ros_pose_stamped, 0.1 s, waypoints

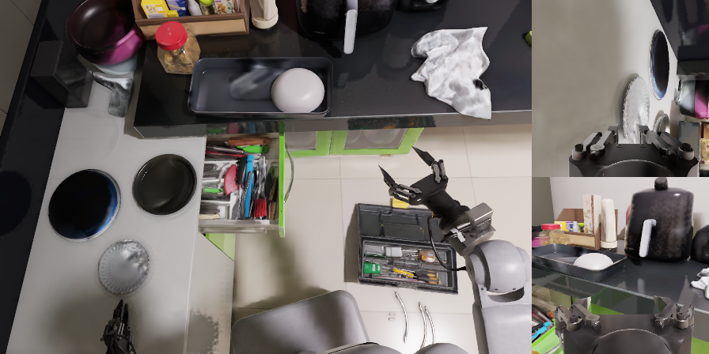R 423 -340 192, 95 21 -25, 23 -97 3, 88. L 301 390 36, 89 -3 -46, 46 -2 89, 24. Camera 146 -37 1004, 37 -1 -93, -26 -96 -10
right_pose: {position: {x: 0.4228, y: -0.3405, z: 0.1920}, orientation: {x: -0.783, y: -0.098, z: -0.611, w: 0.060}}
right_gripper: {position: 0.0878}
left_pose: {position: {x: 0.3010, y: 0.3898, z: 0.0356}, orientation: {x: 0.616, y: 0.593, z: 0.361, w: 0.372}}
left_gripper: {position: 0.0236}

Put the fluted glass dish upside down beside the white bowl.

left_pose: {position: {x: 0.3339, y: 0.3891, z: 0.0213}, orientation: {x: 0.616, y: 0.592, z: 0.363, w: 0.373}}
left_gripper: {position: 0.0226}
